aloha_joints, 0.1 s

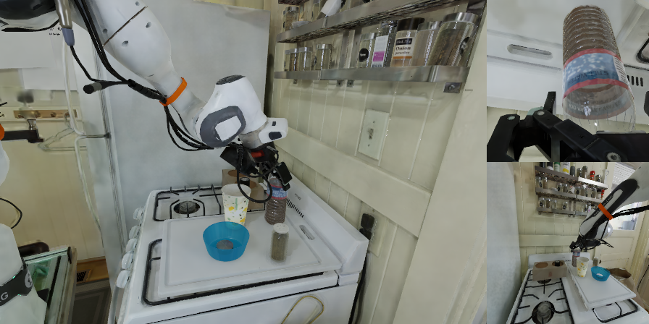R joints -2 11 3 -126 0 168 -1, 674 11 198, 50 1 -87, -2 100 0, 87. Camera 245 -545 504, 45 83 -33, 88 -47 4
[-0.035, 0.197, 0.049, -2.208, -0.007, 2.933, -0.019, 1.00]

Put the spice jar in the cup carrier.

[-0.036, 0.149, 0.049, -2.226, -0.005, 2.896, -0.018, 1.00]
